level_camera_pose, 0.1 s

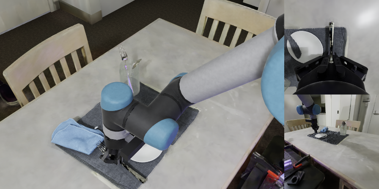R -74 763 482, -5 100 4, -64 0 -77, 7. Camera 803, 0 71 71, 100 0 0
R482691370495600504436500423007

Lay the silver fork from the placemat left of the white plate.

R482692370496600504437500423000
